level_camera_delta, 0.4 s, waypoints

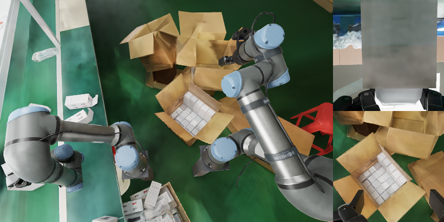R 307 606 579, -3 88 48, 100 -2 10, 88. L -803 853 60, -88 17 -44, 45 0 -89, 54. Camera 1029, -2 89 46, 100 2 0

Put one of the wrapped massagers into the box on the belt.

L500500500499500499515
